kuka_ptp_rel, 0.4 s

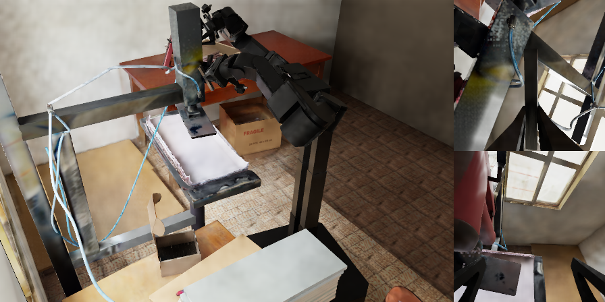R joints -131 72 80 -132 -80 -44 82, 345 -303 764, 92 0 -39, 11 -96 26, 99. L joints 118 -42 -75 116 -40 -42 35, 394 35 737, 48 -75 -45, 64 65 -40, 13. Camera 784 1314 1330, -28 -78 -56, -94 34 0

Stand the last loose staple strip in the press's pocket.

L: PTP_REL {A1 4.80, A2 8.49, A3 0.10, A4 2.00, A5 -7.14, A6 -0.31, A7 -5.16}
L: GRIP(0.0)
